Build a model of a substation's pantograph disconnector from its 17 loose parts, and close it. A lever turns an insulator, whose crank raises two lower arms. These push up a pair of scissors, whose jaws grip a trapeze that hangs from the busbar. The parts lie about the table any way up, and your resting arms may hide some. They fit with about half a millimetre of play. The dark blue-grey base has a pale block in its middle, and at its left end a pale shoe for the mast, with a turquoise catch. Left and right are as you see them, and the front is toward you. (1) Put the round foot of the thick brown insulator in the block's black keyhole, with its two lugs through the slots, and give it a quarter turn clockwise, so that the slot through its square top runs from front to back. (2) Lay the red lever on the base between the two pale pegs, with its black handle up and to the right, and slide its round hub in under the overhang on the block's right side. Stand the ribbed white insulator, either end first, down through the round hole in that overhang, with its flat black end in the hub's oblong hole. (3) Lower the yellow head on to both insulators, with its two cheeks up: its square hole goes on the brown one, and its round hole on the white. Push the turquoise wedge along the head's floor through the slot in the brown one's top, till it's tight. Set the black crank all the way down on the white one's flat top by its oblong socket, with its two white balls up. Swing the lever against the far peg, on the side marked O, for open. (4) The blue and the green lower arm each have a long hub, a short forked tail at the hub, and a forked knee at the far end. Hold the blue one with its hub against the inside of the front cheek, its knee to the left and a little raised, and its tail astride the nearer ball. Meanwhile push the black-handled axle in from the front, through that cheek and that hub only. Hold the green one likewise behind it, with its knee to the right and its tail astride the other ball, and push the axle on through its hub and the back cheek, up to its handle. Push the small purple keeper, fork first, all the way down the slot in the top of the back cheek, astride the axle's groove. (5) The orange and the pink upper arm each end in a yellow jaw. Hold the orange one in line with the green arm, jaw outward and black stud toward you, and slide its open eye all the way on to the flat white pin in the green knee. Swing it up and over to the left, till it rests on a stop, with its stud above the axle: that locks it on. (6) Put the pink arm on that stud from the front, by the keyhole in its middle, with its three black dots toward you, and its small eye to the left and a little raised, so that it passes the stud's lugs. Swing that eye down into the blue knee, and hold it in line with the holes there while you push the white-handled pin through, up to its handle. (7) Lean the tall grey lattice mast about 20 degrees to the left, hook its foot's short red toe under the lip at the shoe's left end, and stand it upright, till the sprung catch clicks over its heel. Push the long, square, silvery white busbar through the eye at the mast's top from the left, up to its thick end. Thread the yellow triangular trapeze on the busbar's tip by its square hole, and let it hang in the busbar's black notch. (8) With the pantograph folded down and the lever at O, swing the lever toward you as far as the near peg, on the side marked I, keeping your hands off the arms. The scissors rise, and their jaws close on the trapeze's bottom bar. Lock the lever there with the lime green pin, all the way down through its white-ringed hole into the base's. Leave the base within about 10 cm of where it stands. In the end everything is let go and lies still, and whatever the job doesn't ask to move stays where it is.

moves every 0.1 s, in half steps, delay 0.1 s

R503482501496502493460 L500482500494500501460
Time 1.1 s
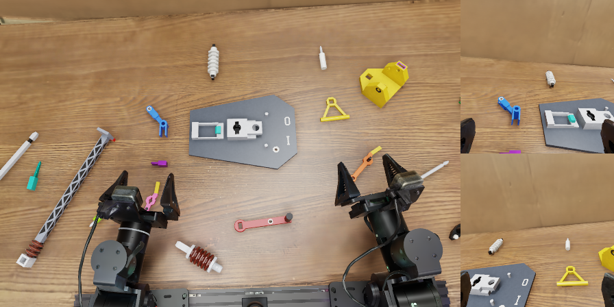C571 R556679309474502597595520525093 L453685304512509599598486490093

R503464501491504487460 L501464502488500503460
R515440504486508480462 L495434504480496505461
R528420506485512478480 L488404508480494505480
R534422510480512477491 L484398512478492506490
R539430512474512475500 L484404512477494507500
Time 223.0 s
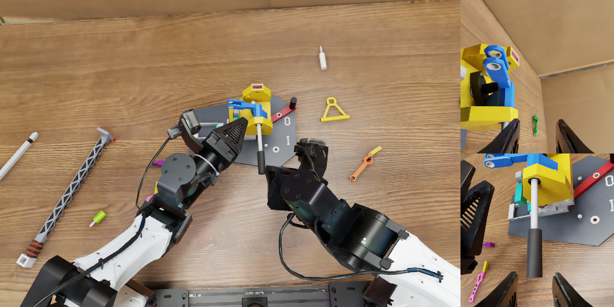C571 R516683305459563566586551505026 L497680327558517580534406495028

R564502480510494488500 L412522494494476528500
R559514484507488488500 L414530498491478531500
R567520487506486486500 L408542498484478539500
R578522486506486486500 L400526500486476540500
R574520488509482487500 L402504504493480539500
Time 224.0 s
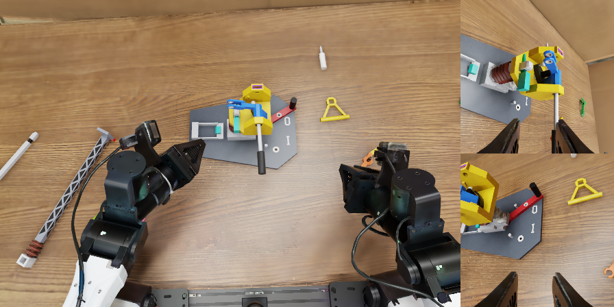C571 R552685306470561573592539506026 L477678316550545574562422505028

R526520489506474490500 L415514508493482537500
R523522493507474492500 L415516508490482538500
R537524498505478493500 L410522502484482541500
R555530502505484491500 L401522502484482544500
R531522500505482493500 L411524506487482537500
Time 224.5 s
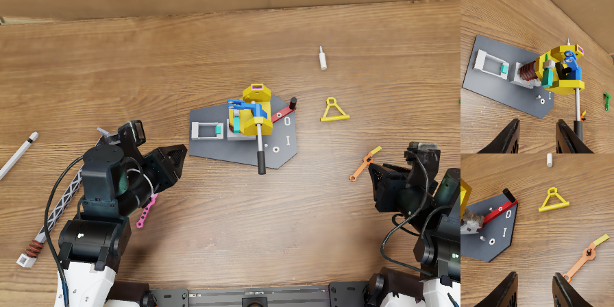C571 R567688308472561575594533508026 L468676312543556571574433508028

R530514503510480493500 L412526503484484539500
R543510506512482492500 L409528496480484541500
R557510512513484489500 L400524496479484544500
R537498513514484488500 L411524499484484539500
R540490518518482487500 L411524497482484540500
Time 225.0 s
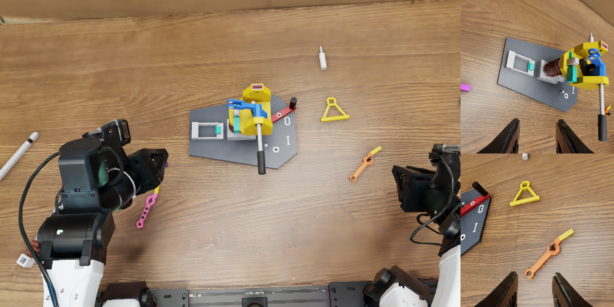C571 R580695309473563573595532508026 L459675310535566566583445511028

R552488519518484487500 L406526490476484543500
R566496521516486488500 L396524488476482547500
R541494516514486488500 L405524493481482543500
R543494519516486488500 L406526490479484544500
R551494522516488488500 L402526486474484546500
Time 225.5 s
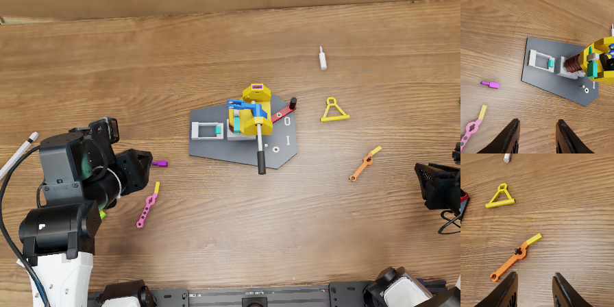C571 R594698311474561575596527512026 L452673308527574561590458511028

R568502525514490488500 L395524482473484549500
R543496519513490489500 L406524486477482545500
R545496520514488488500 L408522485475482545500
R553496523514488488500 L406520481472482547500
R570504528514490488500 L399518480471484550500
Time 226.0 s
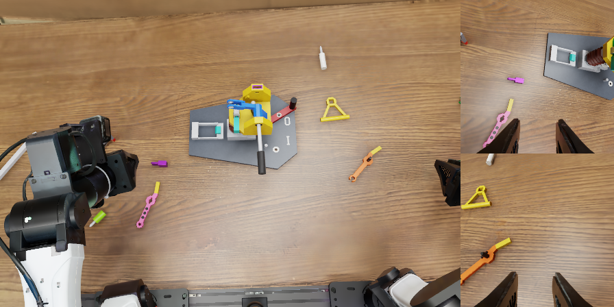C571 R608702315475560576597522514026 L445672306517582555595473512028

R544498521513490489500 L409520482475482544500
R544498521513490489500 L419520484476484541500
R553500525513490489500 L429520483476484536500
R570508530513492489500 L432516484475486539500
R545502523512492492500 L437518484476486534500
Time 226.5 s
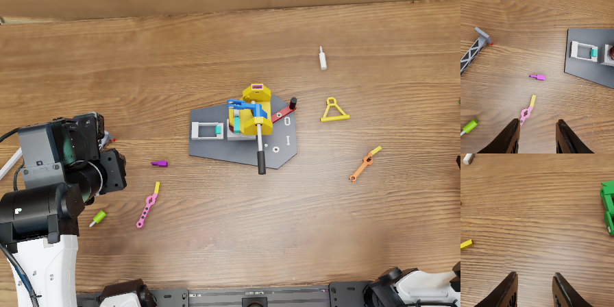C571 R622706319477558578597516517026 L441670305507586551598485512028

R543502524513492491500 L439522485479484530500
R552502528513492491500 L441526484479482526500
R568510534513492489500 L445526483480482523500
R543504524510492493500 L446526484480482523500
R538506528512492492500 L446526484482482522500
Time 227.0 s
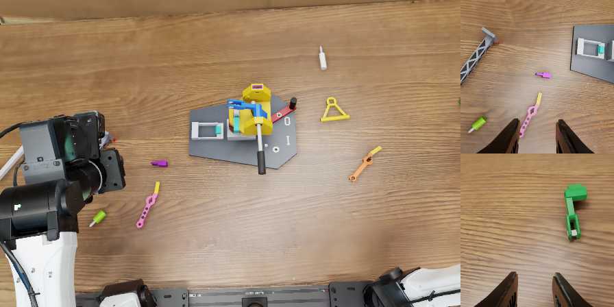C571 R633710322479557580598511518026 L440670305504587550599488512028

R539506534513492491500 L447520488486484522500
R543510537513494491500 L457512490490488520500
R533510531511494495500 L464510491493490517500
R517500521508494498500 L472506494495492512500
R505498524508494498500 L480502496497494508500
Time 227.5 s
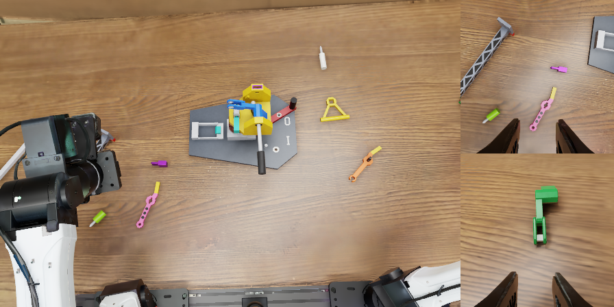C571 R642715328480555581598505520026 L435672304496590544599496516028

R495498527507494496500 L489502496498496505500
R490500529506494499500 L496500497
R485502529505494502500
R482502531504494503500
R480502532504494505500 L504498500
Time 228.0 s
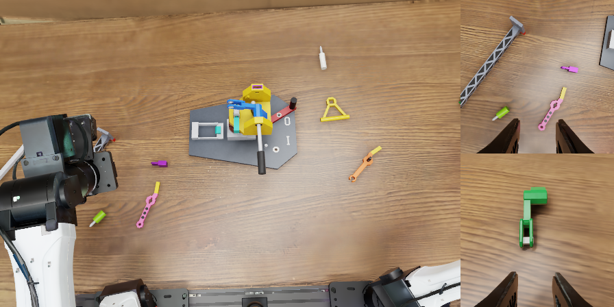C571 R645716330482553583598500521026 L433672303492590543598500519028

R480502532504496505500 L504498500
R481502529503496505500 L504498498
R478502524501496506500 L502496499
R479502517501496506500
R481498516 L503496501
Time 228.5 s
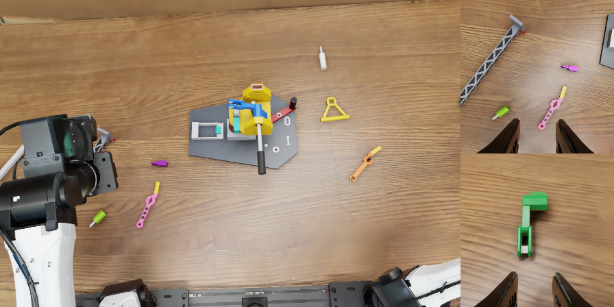C571 R645717333482552583598499522026 L433673303492590542598500519028

R482498513 L501496502
R482498513500496504500 L501496502
R482498513500496504500 L501496502
R484498512 L503496501
R490498507
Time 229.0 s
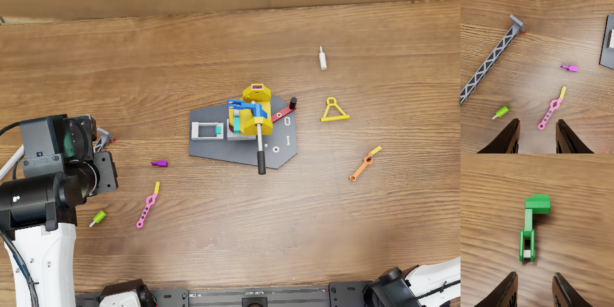C571 R643717334480552583597500523026 L433672303492590543598500519028

R495498503
hold
hold
R487510515497500504515
R477524529494500505515
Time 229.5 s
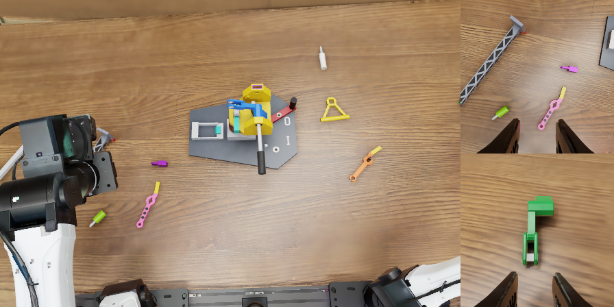C571 R642717335480552583597501523034 L433672303492590543598500519028

R478528537494500505507
R486532531493502504500
R502526526495506498500
R510520529496506495500
R510516530497506495500
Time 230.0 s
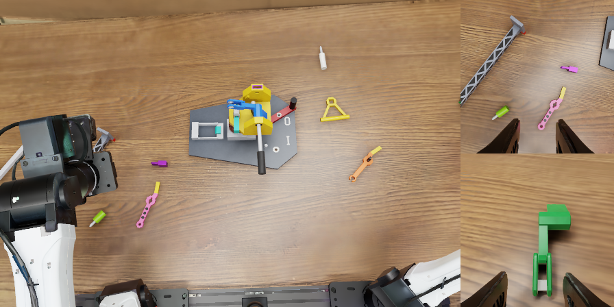C571 R638721342477552582597503525041 L433672303492590543598500519028

R510514530497504495500
R511510523498504496500
R510510515498504496500
R508512512498504496500
R504516509496504497500
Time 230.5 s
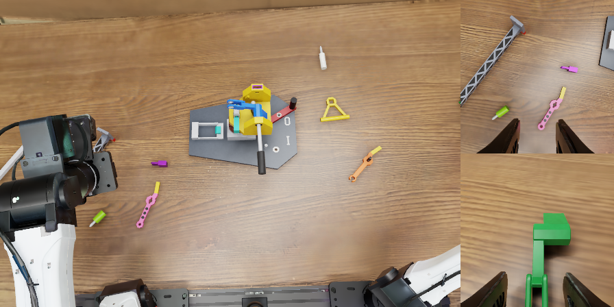C571 R638723347477552583597502525041 L433672303492590543598500519028

R502518508
R502520508
R503516505
R504514500495504498500
R505512497
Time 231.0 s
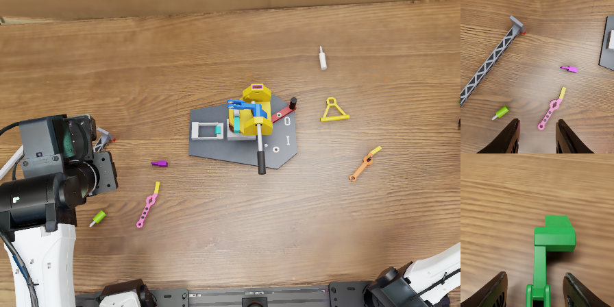C571 R637724349477552583597502525041 L433672303492590543598500519028

R507510496
R505510497
R505510497
R505508497
R504506498
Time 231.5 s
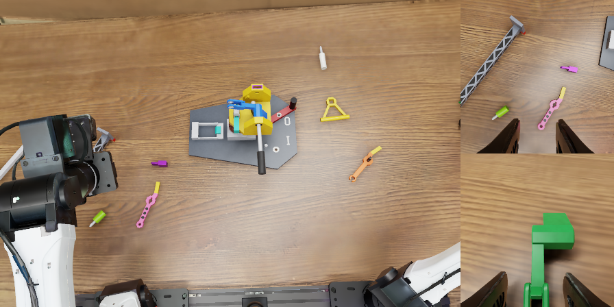C571 R638725349479553582597502524041 L433672303492590543598500519028

R501504497
hold
hold
hold
R499502498500498500460
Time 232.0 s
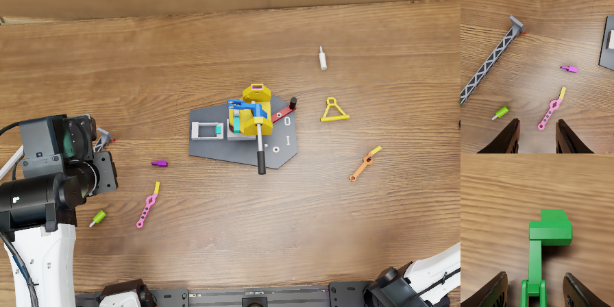C571 R638726349480554582597502523041 L433672303492590543598500519028

R497500499500498500460
R500500500502500499484
R500500500502500499485
R497502499500500500485
R497502499500500500485
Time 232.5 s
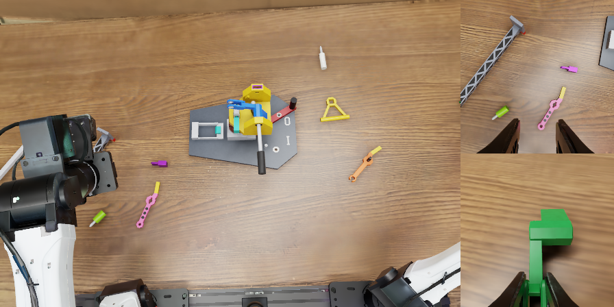C571 R638726349480553582597501523015 L433672303492590543598500519028

hold
hold
hold
hold
hold
R500466500504496494490
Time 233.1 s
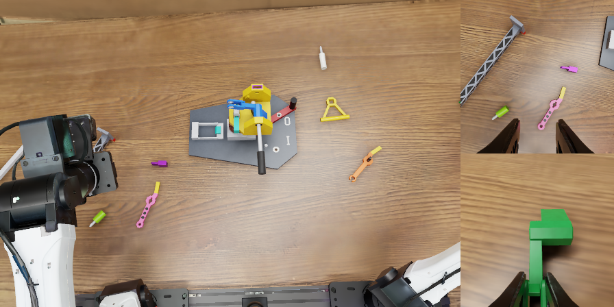C571 R638726349480553582597501523015 L433672303492590543598500519028

R502432504507494488490
R494402505507484479490
R491374513509476469490
R469358518511466463490
R447354519509462460490
R433374513507462465490
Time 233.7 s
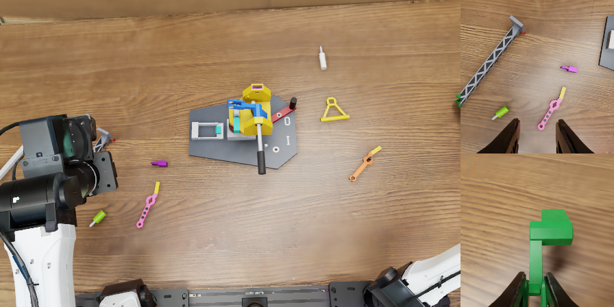C571 R631716347471559576594502534015 L433672303492590543598500519028

R436394511508466467490
R443410506507470470490
R468428507508482476490
R466426508508482476490
R454426502506480479490
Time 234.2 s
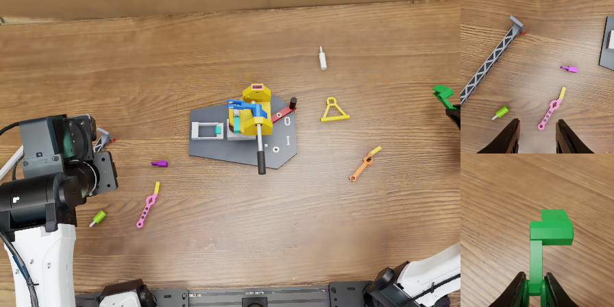C571 R616705346462564567585496552015 L433672303492590543598500519028

R438418501505476478490
R462422510512482479490
R462424510512482479490
R453428503506482481490
R435426503506478479490
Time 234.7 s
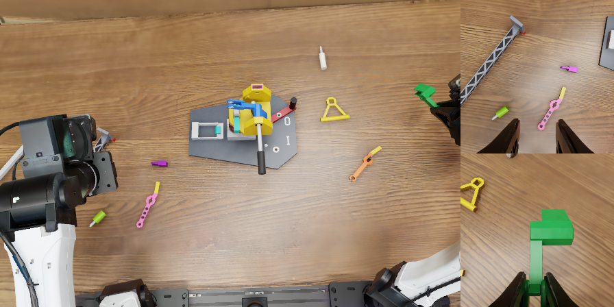C571 R603700344457569558578496563015 L433672303492590543598500519028

R458428510511484481490
R460428509511484481490
R452432501507482483490
R434428501506478481490
R456432506512484483490
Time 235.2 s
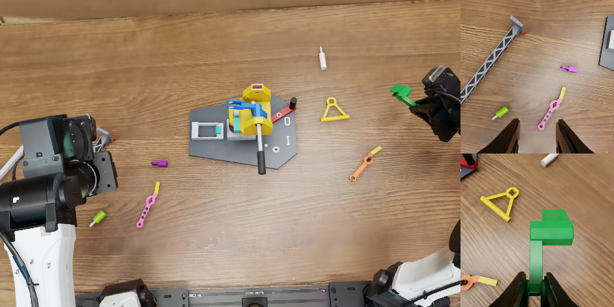C571 R590695343453573549568496573015 L433672303492590543598500519028

R456432506513484485490
R447434501508484485490
R431430500507478483490
R453434505511484486490
R456436506512486488490
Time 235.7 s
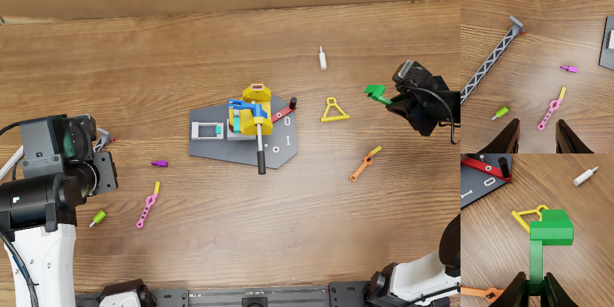C571 R575689342450577539556495583015 L433672303492590543598500519028

R447438501509484487490
R428434499507480488490
R451436504511486490490
R453440503511486490490
R443446501505484488490
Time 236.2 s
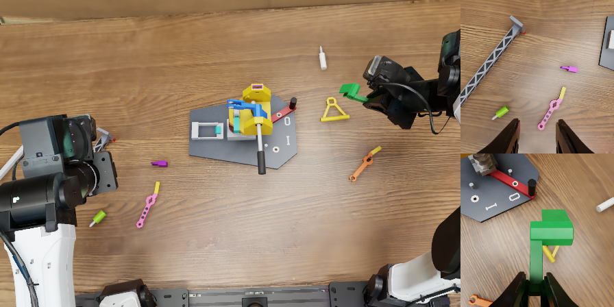C571 R564686342449580531545495589015 L433672303492590543598500519028

R425446501504480489490
R421450503502478490490
R426458503499480489490
R424466504499480489490
R452472506501488493490
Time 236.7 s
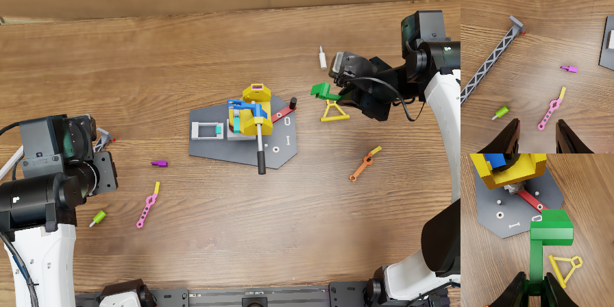C571 R545679340450585518527495596015 L433672303492590543598500519028

R452474506501486493490
R443474506499482489490
R427472507499476489490
R427478507499474489490
R443484510500478491490
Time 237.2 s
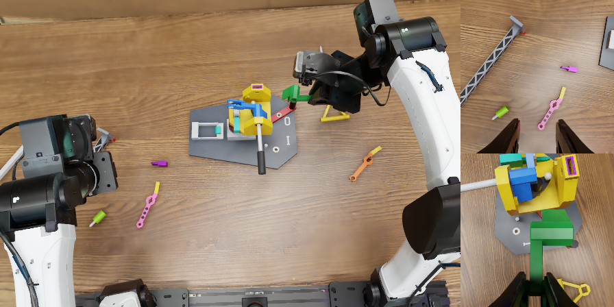C571 R531677339453588505511500599015 L433672303492590543598500519028

R455490513503480492490
R467490510504484494490
R477494511506488495490
R486498512507492496490
R490500512505494497490
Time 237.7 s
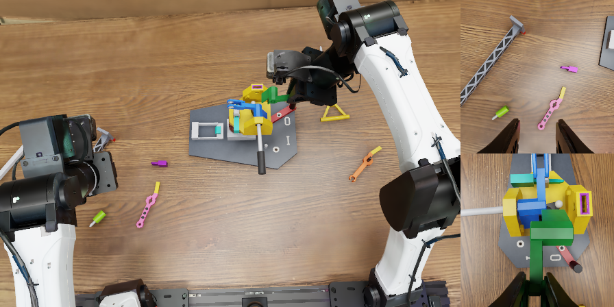C571 R524679340456590499503502600015 L433672303492590543598500519028

R492500511504496498490
R491500513506496499490
R491498513506496499490
R490498512507496501490
R492496511506496499490
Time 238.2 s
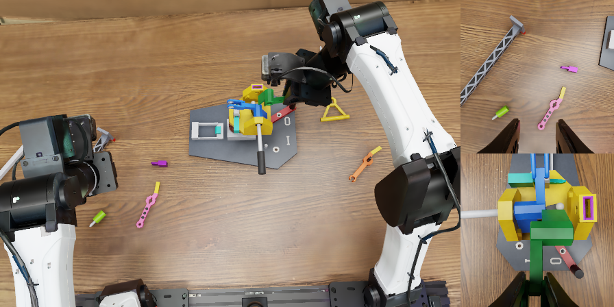C571 R522682341457590498501503600015 L433672303492590543598500519028

R495492509
R498492505
R499490507
R498490505
R499490507
R500492504
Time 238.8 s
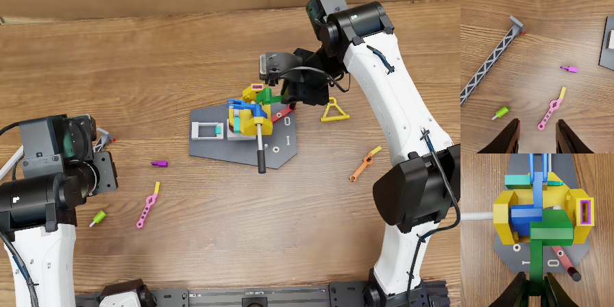C571 R521682342457590499500502600015 L433672303492590543598500519028

R501492502
R500494500
R500494500
hold
hold
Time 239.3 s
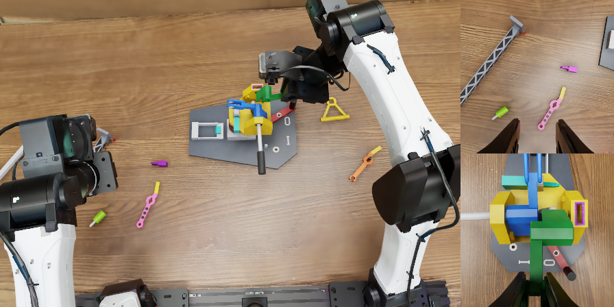C571 R521681343457590500499500600015 L433672303492590543598500519028

hold
R504506503499500503490
R505514506
R499522503
R491528500495498503490
R491532495494500501490
R491534495494500501490
R490528498
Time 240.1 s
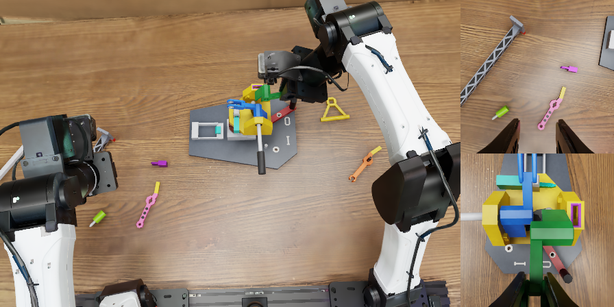C571 R520683344457590501498498600015 L433672303492590543598500519028

R492520502496500502490
R494516505
R494512505
R494516501
R495522498496502500490
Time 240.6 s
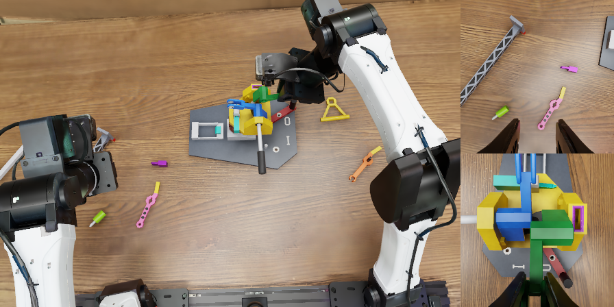C571 R519685344457590500498499600015 L433672303492590543598500519028

R496520497
R498520496
R500518496494502501490
R500518496494502501490
R500518496
R500518496
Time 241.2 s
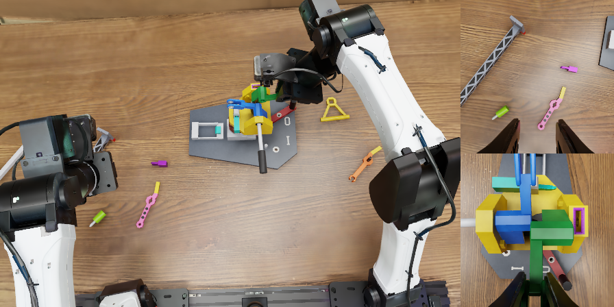C571 R519685345457590500497498600015 L433672303492590543598500519028

R499514498
R499508498
R499504498
hold
hold
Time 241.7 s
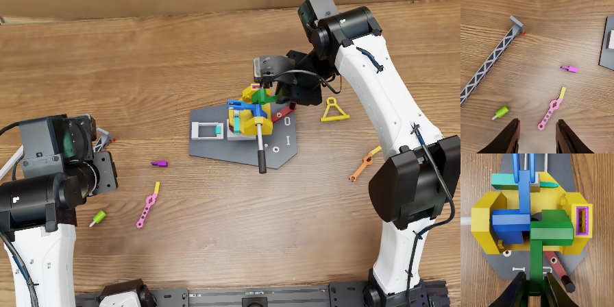C571 R519687344457590499497500600015 L433672303492590543598500519028

hold
hold
hold
hold
hold
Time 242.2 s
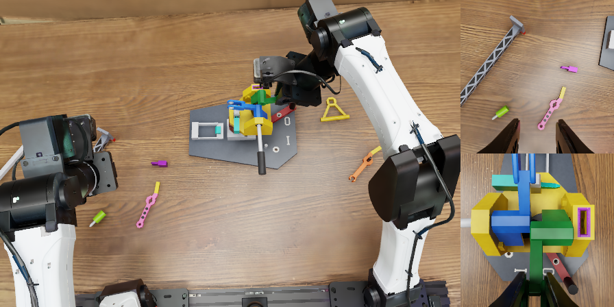C571 R519687344457590498498501600015 L433672303492590543598500519028

hold
R498500501
R498504501
R497504499
R497504499
R495502498
R495500498
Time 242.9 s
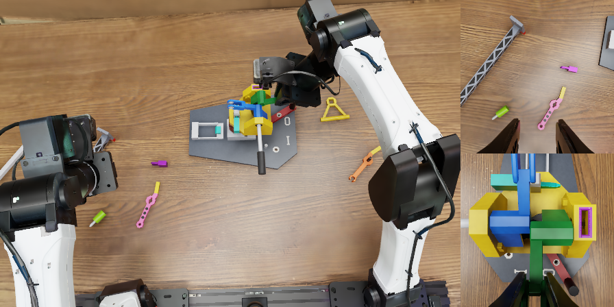C571 R519688344456590498498501600015 L433672303492590543598500519028

R492504497
R490504498
R487506497
R487508497
R490506498
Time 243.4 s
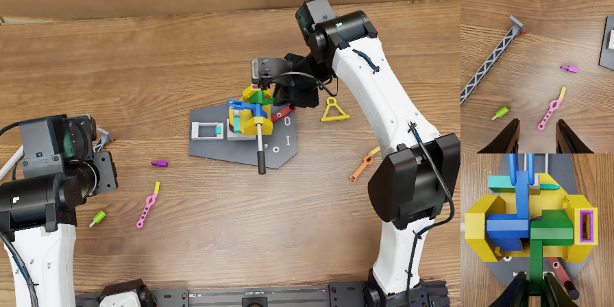C571 R517690344456590498499501600015 L433672303492590543598500519028

R495502498
R495502498
R495502498
R495502498
R495500498
hold
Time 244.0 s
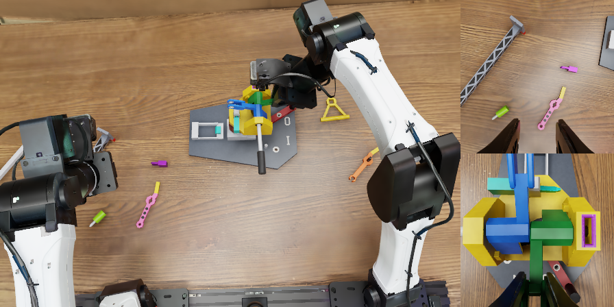C571 R517690344456590498498501600015 L433672303492590543598500519028

hold
hold
hold
hold
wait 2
L517478494509494491520
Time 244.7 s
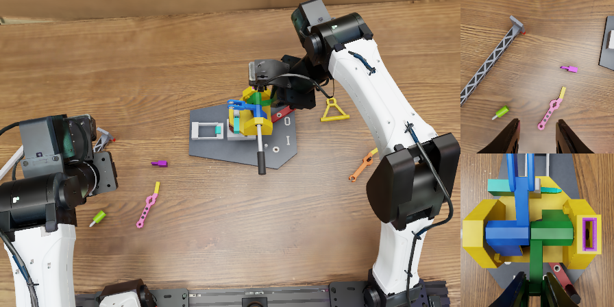C571 R516690344456590498498501600015 L433672303492590543598500519028

L534456488517486480520
L559464480519486475510
L574482479516488474500
L574506477506490477500
L573526480503490479500
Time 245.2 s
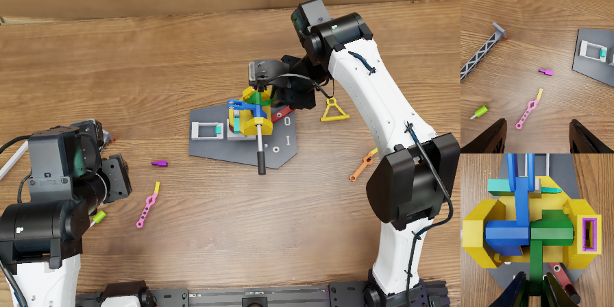C571 R516690344457590498498501600015 L443665300499585553597488520047

L574534484502490481500
L567530487504490485500
L564530491505490487500
L562532494505490487500
L563534496505490488500
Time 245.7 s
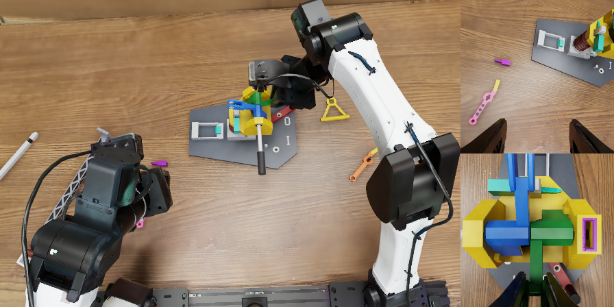C571 R516690344457590498498501600015 L462668296513581557596475514047

L562538499506490490500
L563542500506490490500
L562546503505492493500
L536538505501490497500
L537540507504490498500
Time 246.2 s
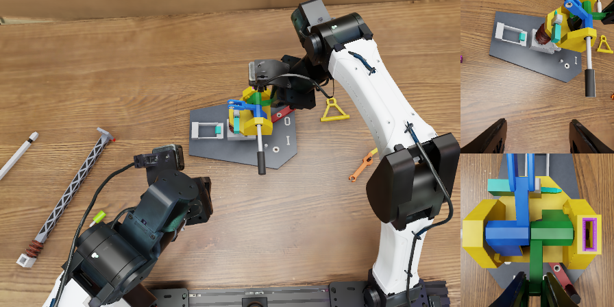C571 R516690344457590498498501600015 L479671295524575562593464508047

L549544509506492495500
L563550507508496494500
L533546504503492501500
L529548510504492500500
L534544519507492496500
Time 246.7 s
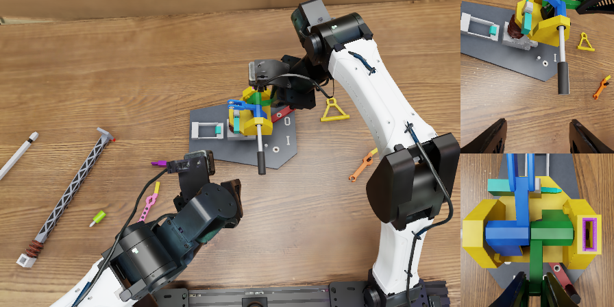C571 R516690344457590498498501600015 L492676296531570565590457504047

L537550517507496496500
L527554514504496500500
L511544508
L503536514500494504500
L501528520502494504500
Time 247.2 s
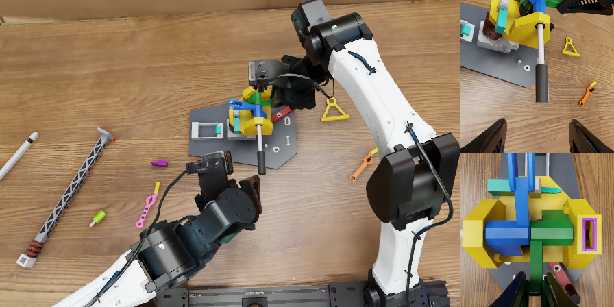C571 R516690344457590498498501600015 L501680299536563569587450501047

L500528522502494504500
L496532520501496506500
L494532521501496506500
L494532519501496506500
L495532518501498506500
